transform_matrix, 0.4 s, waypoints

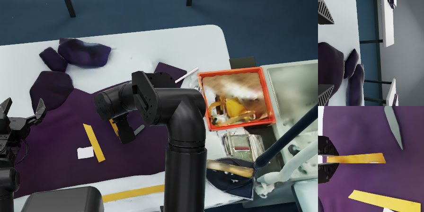R 515 -50 67, 40 18 -90, -33 94 4, 14. L 586 235 96, 95 -13 -29, -15 -99 -2, 108. Camera -15 -182 1212, 41 -5 -91, -12 -99 0
right matrix: -0.853 -0.330 0.405 0.515 -0.280 0.943 0.179 -0.050 -0.441 0.039 -0.897 0.067; gripper: 0.014
left matrix: 0.282 -0.146 0.948 0.586 -0.060 -0.989 -0.134 0.235 0.957 -0.019 -0.288 0.096; gripper: 0.108

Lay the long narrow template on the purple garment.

right matrix: -0.816 -0.432 0.385 0.515 -0.368 0.901 0.231 -0.003 -0.447 0.047 -0.894 0.063; gripper: 0.000
